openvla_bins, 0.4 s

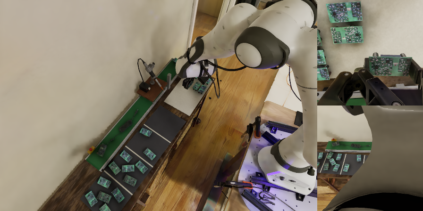R 182 -130 1122, -5 47 88, -62 67 -40, 61. Camera 993, 0 -51 -86

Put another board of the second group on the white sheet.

146 106 151 129 124 121 61
